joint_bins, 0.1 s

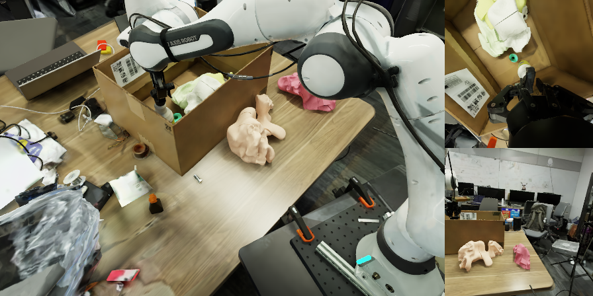R joints 21 43 9 -74 -9 118 -52, 666 345 231, 3 1 -100, -99 12 -3, 37. Camera -71 504 952, 53 -27 -81, -44 -90 0

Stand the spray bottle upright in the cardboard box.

128 128 128 128 128 128 128 177
